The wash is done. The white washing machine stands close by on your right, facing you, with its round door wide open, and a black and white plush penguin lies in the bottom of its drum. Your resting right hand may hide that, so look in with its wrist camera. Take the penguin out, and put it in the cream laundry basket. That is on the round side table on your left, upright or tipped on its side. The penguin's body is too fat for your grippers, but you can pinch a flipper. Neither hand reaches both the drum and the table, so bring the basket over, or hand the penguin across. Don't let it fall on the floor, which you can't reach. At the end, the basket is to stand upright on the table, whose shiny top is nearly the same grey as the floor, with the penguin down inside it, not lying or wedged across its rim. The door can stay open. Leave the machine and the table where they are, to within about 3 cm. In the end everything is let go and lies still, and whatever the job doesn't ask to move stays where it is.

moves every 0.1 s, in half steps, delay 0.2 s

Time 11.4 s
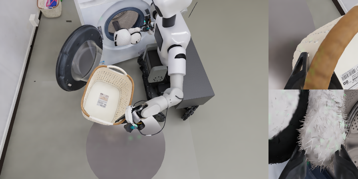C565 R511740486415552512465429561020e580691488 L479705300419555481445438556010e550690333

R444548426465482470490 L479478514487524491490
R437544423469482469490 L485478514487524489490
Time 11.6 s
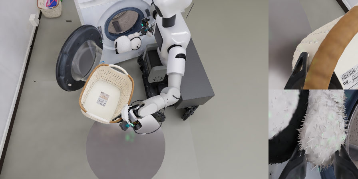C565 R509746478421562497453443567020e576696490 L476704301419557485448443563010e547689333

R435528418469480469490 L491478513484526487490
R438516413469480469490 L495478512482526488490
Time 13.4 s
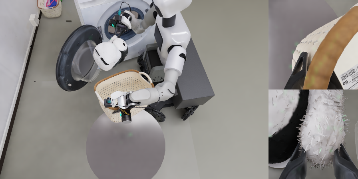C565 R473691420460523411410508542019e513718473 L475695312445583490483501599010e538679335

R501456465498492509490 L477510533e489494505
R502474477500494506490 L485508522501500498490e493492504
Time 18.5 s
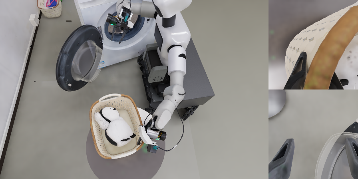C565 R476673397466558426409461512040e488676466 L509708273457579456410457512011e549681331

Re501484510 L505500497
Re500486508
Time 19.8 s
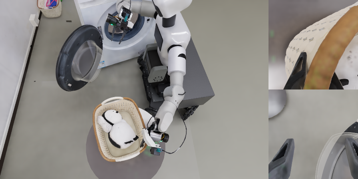C565 R476673397466558426408461512040e488674468 L512712271457579456410457510011e549682332

hold
hold
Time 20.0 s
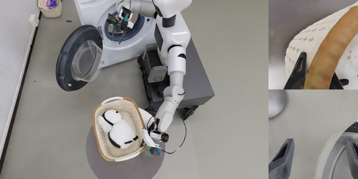C565 R476673397466558426408461512040e488674468 L512712271457579456410457510011e549682332

L502504500
L500510500
L500508500500498500531
L500504500502500500531
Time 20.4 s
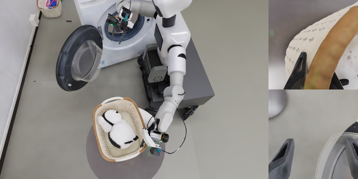C565 R476673397466558426408461512040e488674468 L512713271457579456410457510011e549683332

L502502500501500498524
L500500500500500500505
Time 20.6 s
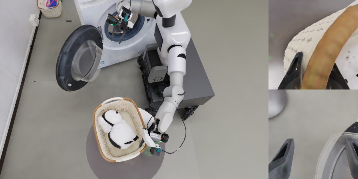C565 R476673397466558426408461512040e488674468 L512713271457579456411456510027e549683332

hold
hold
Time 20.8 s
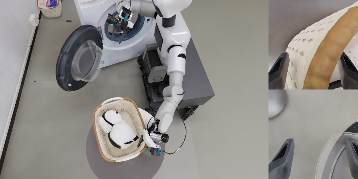C565 R476673397466558426408461512040e488674468 L512713271456579457411456510040e548683332

hold
L500478500
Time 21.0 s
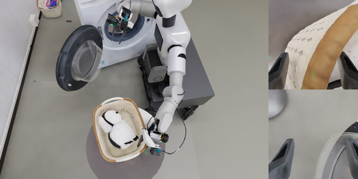C565 R476673397466558426408461512040e488674468 L512713271456579457411456510040e548683332

L500454502
L498428500
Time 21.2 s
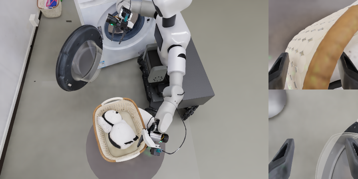C565 R476673397466558426408461512040e488674468 L512713271457579457410456510040e548682332

L498412500
L496428501
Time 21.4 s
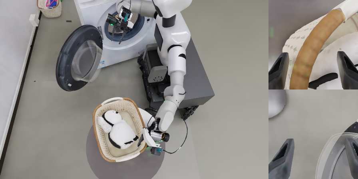C565 R476673397466558426408461512040e488674468 L512707272457579457410457510040e549680331

L496454501
L498480500
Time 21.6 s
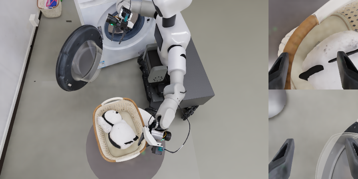C565 R476673397466558426408461512040e488674468 L512699272457579457410457510040e548676331

L496494501
hold
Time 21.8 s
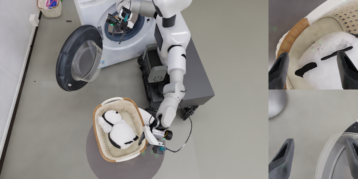C565 R476673397466558426408461512040e488674468 L512695272457579456410457509040e547674332

hold
hold
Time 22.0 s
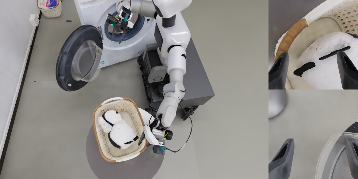C565 R476673397466558426408461512040e488674468 L512694272457579456411456509040e547674332

hold
hold
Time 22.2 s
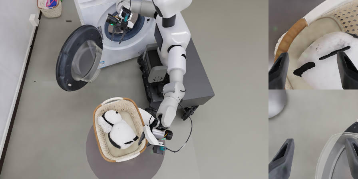C565 R476673397466558426408461512040e488674468 L512694272457579456411456509040e547674332

hold
hold
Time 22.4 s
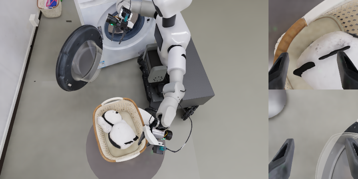C565 R476673397466558426408461512040e488674468 L512694272457579456411456510040e547674332

hold
hold
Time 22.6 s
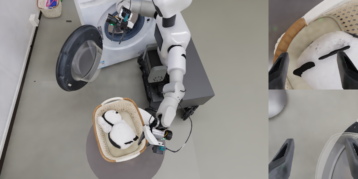C565 R476673397466558426408461512040e488674468 L512694272457579456411456510040e547674332

hold
hold
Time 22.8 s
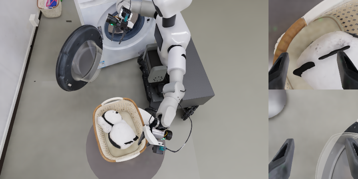C565 R476673397466558426408461512040e488674468 L512694272457579456411456510040e547674332

hold
hold
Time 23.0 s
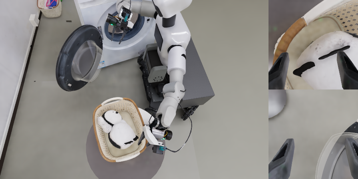C565 R476673397466558426408461512040e488674468 L512694272457579456411456510040e547674332

done
